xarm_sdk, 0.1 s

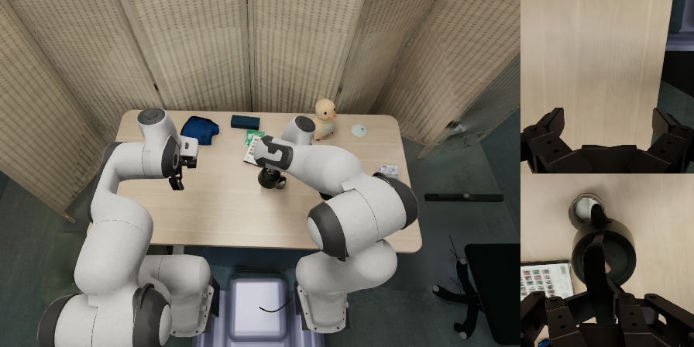R 438 -74 173, 8 30 -95, -92 39 4, 0. L 335 241 308, 1 0 -100, -100 0 -1, 85. Camera -174 -26 1245, 48 0 -88, -3 -100 -1
right.set_servo_cartesian([437.5, -74.1, 172.5, 177.4, 17.8, -113.9])
right.set_gripper_position(1)
left.set_servo_cartesian([335.0, 240.6, 307.5, -179.6, -0.2, -89.9])
left.set_gripper_position(850)

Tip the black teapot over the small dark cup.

right.set_servo_cartesian([445.7, -54.0, 172.7, 178.1, 12.3, -113.7])
